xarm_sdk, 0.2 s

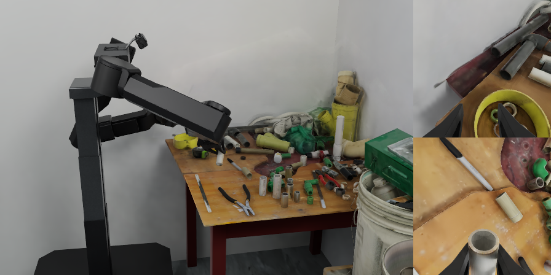R 381 -51 107, 51 28 -81, 79 -52 32, 24. L 241 351 110, 63 65 -41, 72 -69 0, 34. Camera 84 -1758 797, 13 93 -34, 99 -14 0
right.set_servo_cartesian([381.5, -51.1, 107.0, 158.5, -28.9, 67.7])
right.set_gripper_position(206)
left.set_servo_cartesian([240.5, 350.9, 109.6, 179.7, -65.5, 46.3])
left.set_gripper_position(286)

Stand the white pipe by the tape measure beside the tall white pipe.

right.set_servo_cartesian([389.5, -112.3, 117.9, 157.0, -41.3, 61.1])
right.set_gripper_position(162)
left.set_servo_cartesian([240.5, 351.0, 109.6, 179.7, -65.5, 46.3])
left.set_gripper_position(281)
